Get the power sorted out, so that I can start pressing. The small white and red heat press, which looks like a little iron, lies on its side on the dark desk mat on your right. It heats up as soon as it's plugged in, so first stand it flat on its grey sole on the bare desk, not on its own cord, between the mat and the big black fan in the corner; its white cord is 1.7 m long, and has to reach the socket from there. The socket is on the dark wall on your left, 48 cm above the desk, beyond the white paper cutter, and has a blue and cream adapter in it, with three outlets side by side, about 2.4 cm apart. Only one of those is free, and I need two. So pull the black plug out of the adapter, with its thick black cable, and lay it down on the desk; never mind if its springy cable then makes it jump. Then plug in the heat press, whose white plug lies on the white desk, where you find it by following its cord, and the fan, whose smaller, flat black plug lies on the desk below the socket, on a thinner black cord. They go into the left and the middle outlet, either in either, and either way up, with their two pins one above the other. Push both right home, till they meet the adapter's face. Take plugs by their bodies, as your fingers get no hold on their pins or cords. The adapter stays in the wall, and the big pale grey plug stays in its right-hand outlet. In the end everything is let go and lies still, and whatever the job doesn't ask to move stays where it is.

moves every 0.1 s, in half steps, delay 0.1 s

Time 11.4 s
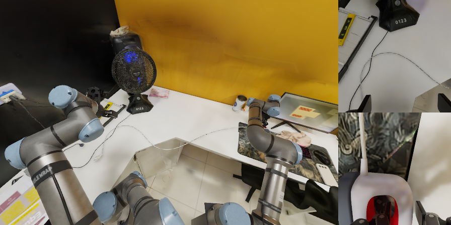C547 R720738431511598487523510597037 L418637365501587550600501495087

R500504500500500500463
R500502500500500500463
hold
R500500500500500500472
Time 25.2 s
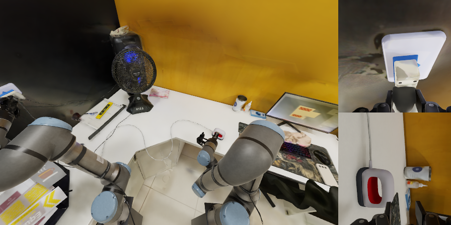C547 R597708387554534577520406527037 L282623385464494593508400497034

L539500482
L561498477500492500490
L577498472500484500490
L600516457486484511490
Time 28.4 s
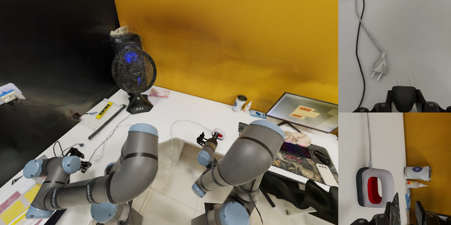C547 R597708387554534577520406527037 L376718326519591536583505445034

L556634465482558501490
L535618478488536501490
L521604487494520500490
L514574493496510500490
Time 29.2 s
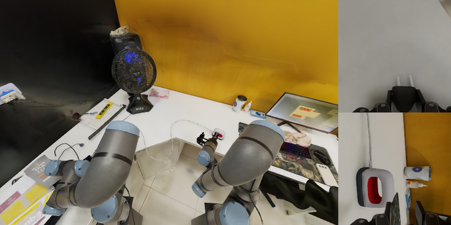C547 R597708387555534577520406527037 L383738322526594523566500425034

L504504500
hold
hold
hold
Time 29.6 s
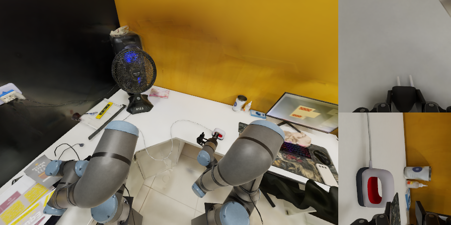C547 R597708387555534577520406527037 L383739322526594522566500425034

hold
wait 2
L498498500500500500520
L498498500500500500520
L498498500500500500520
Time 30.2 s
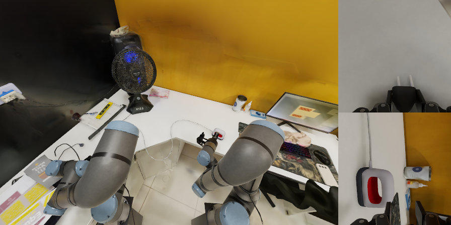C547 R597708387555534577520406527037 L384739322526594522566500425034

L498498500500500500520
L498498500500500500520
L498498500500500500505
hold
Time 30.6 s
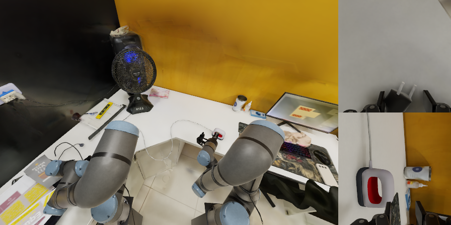C547 R597708387555534577520406527037 L384739322526594522566500425054

hold
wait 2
L504478504
L506456510
L505414528500504500491
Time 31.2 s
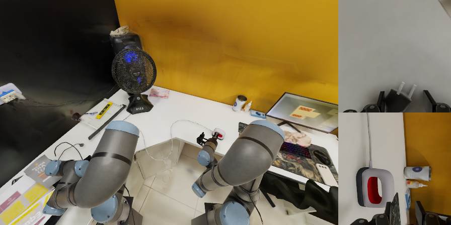C547 R597708387555534577520406527037 L384738322526594522566500425054

L502378546500510502491
L470386583500530502491
L441402613500550504490
L412430638500566504500
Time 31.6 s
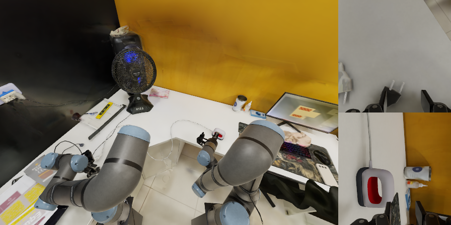C547 R597708387555534577520406527037 L383726327526594521563500422047

L393454653500578504500
L381470662500584506500
L375480666500588506500
L367490662498588506500
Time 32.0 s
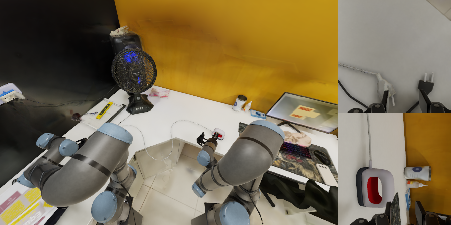C547 R597708387555534577520406527037 L370719344530595512537501407044

L361498658498586506500
L348514643498582504500
L338526629498580504500
L331542608498572504500
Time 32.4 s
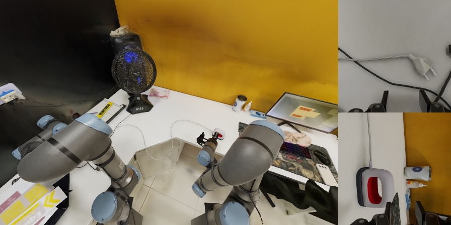C547 R597708387555534577520406527037 L351718365529596500497501400044

L328552590498568504500
L351552567500554502500
L374548550500544502500
L413536532500528502500
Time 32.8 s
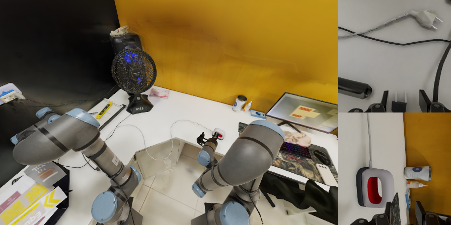C547 R597708387555534577520406527037 L333723374527596493473500404044

L447524518500518500500
L472514509500510500500
L486508505
L494506502
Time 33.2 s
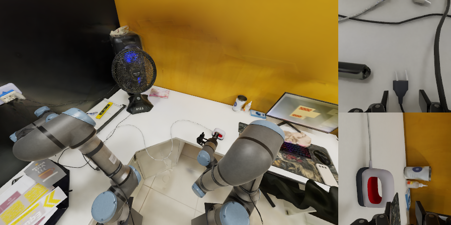C547 R597708387555534577520406527037 L325726377526596490464500407044

L498504500
hold
hold
hold
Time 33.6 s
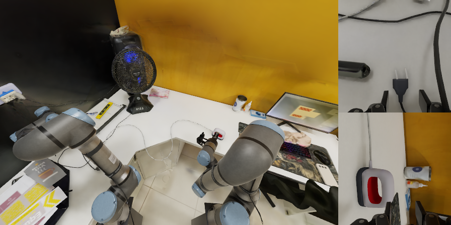C547 R597708387555534577520406527037 L324726377526596490464500407044

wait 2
L504516500498500494500
L508532500493500486500
L512556499491500480500
L512572499491500474500
L510572500493500480500
L506566500495500486500
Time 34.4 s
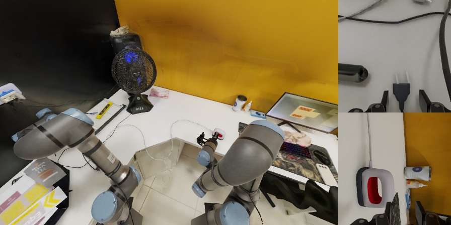C547 R597708387555534577520406527037 L326732377533594487463500407044

L502552500498500492500
L500540500
L498526502
L500516502
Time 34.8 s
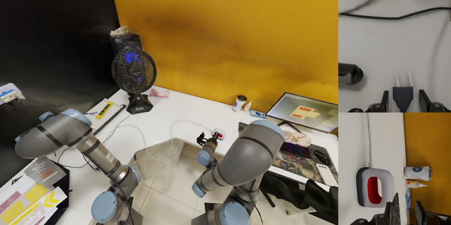C547 R597708387555534577520406527037 L326739377537592485463500407044

L500510500
L500506500
L502504500500500500460
L500502500500498500460
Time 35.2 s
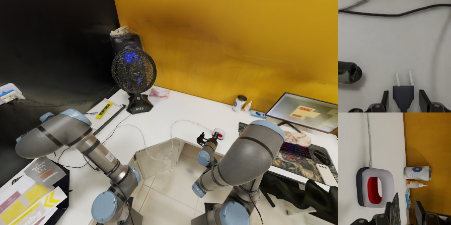C547 R597708387555534577520406527037 L326740377537592486463500407044

L500502500500500500460
hold
L500500500500500500466
L500500500500500500470
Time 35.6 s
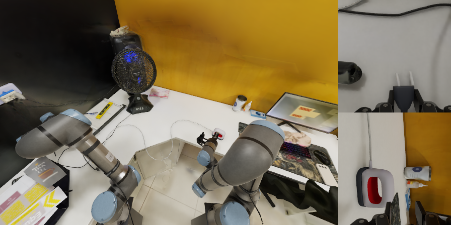C547 R597708387555534577520406527037 L326741377537592486463500407029

L500500500500500500470
L500500500500500500470
L504474508
L507448514
L512420534500476508490
L514396553501454516490
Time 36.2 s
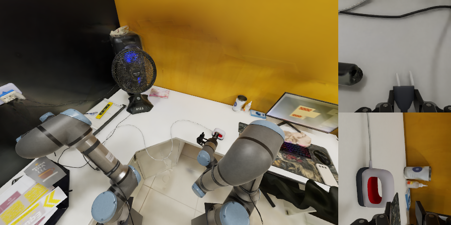C547 R597708387555534577520406527037 L327738378537592486464500407029

L517396565501430526490
L519402573501412532490
L526414585500400534490
L530422595500394534490
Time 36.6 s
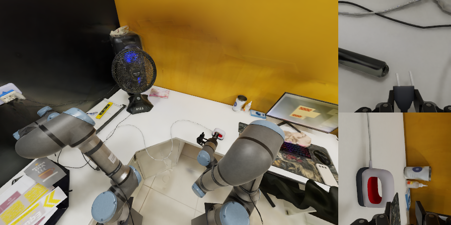C547 R597708387555534577520406527037 L328728385531595494489498401029

L543434620497388530490
L555444644497386526490
L568454669495386518490
L579462689495386514490
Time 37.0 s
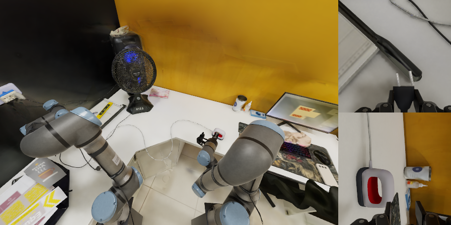C547 R597708387555534577520406527037 L334720400517598505540497408029

L583464702494386510490
L588472708494386508490
L585470700494384508490
L583468690494384506490
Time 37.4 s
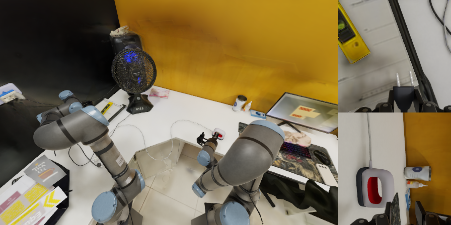C547 R597708387555534577520406527037 L342716421510599508574498433029

L565456647496384506490
L551446608496384506490
L522430539498382504490
L499416484500382504490
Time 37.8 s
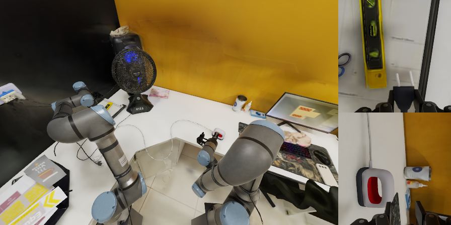C547 R597708387555534577520406527037 L350712440503600509597499475029

L473402425502382504490
L455386380504384504490
L441380351508386502490
L433374337512388499490
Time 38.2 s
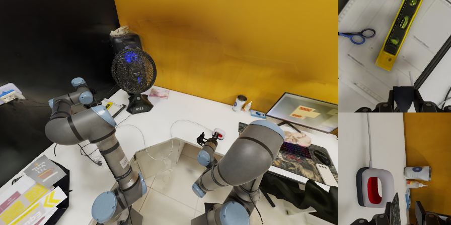C547 R597708387555534577520406527037 L348701434497600510597500524029

L428370335522394493490
L425366337530398491490
L421362349543408484490
L419358358555416481490
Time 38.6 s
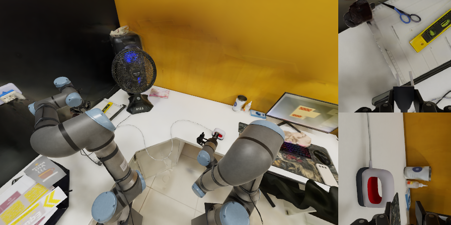C547 R597708387555534577520406527037 L339686415494599515576495564029

L418356376569430477490
L419354390579440476490
L420358408587452476490
L422360421593462478490
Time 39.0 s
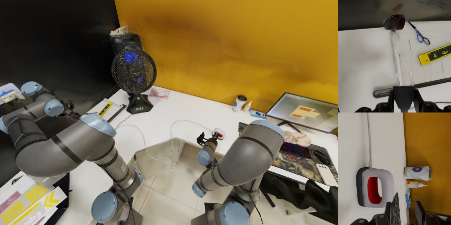C547 R597708387555534577520406527037 L328667398495590543549465580029

L423362431599468481490
L425362435603470483490
L425362437614468487490
L425366439616468491490
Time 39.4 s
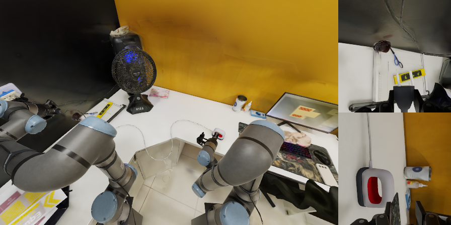C547 R597708387555534577520406527037 L320654391493570571535435567029

L446394450596474494490
L446398450588484490490
L444404452581494486490
L432412461569510483490
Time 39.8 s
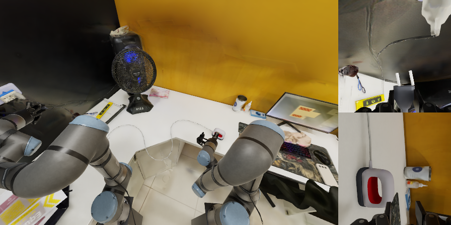C547 R597708387555534577520406527037 L309638384485530594525409533029

L424420467559524481490
L423434475545536482490
L421446482537542484490
L425456485530542489490
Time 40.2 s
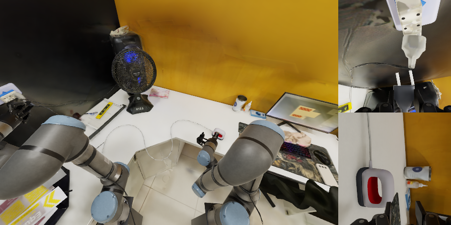C547 R597708387554534577520406527037 L300629381496507600519402507029

L429460489526540491490
L448470492518528493490
L468482495510520496490
L482490497506512498490
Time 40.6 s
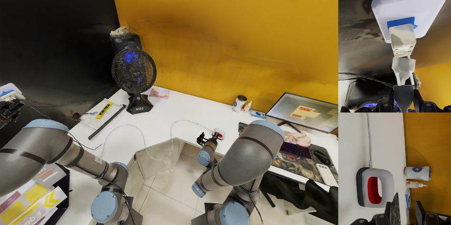C547 R597708387555534577520406527037 L293625380509497600516401496029

L492494498502506500490
L496496498
L498496500
hold
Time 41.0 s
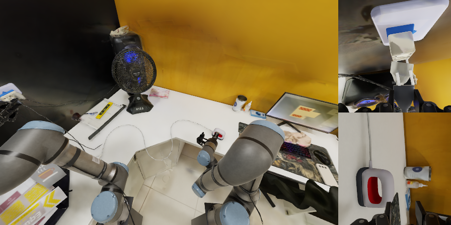C547 R597708387555534577520406527037 L291624380513496599515401494029

hold
hold
hold
hold
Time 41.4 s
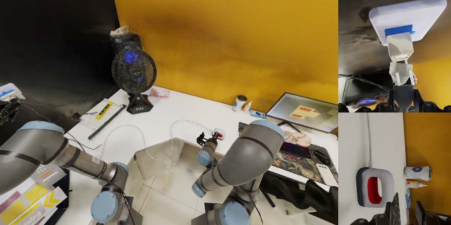C547 R597708387554534577520406527037 L291624380513496599515401494029

hold
L496500504
L494502508500498500490
L491502512
L489502515498496498490
L487502515
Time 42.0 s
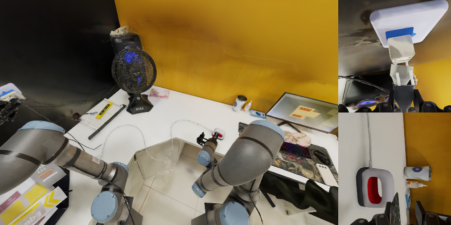C547 R597708387554534577520406527037 L290624380513496599515401494029

L487502513
L486502511
L486500509
L484498509
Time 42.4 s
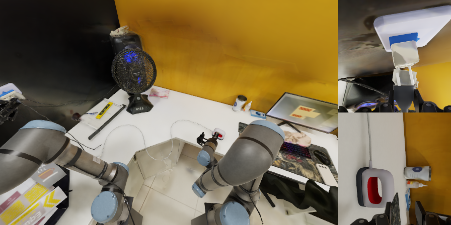C547 R597708387554534577520406527037 L289624382511496599514401495029

L484498507
L484500507
L484502507
L484502507
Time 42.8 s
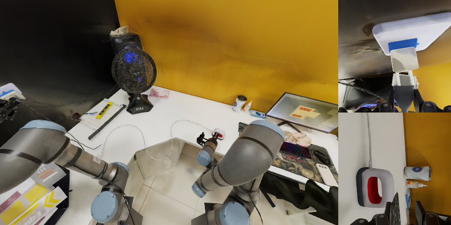C547 R597708387554534577520406527037 L287624383511497599515401495029

L482502507
L484502507
L484502507502500502490
L486502507
